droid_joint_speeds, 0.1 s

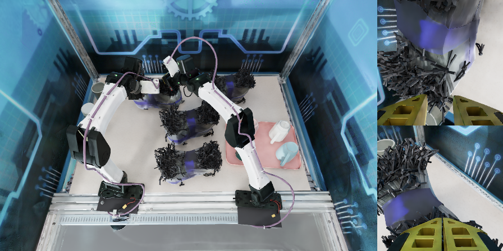R joints 40 137 133 -26 -15 -8, 491 148 224, 49 73 -48, 83 -56 -1, 0. L joints -10 91 88 -53 -10 74, 406 258 229, 57 7 -82, -81 -12 -57, 23. Camera -197 -9 963, 50 3 -86, 7 -100 0

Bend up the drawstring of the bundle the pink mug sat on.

[0.00, -0.06, -0.18, 0.13, -0.01, 0.02, 1.00, 0.01, 0.06, -0.02, 0.03, -0.04, 0.13, 0.77]
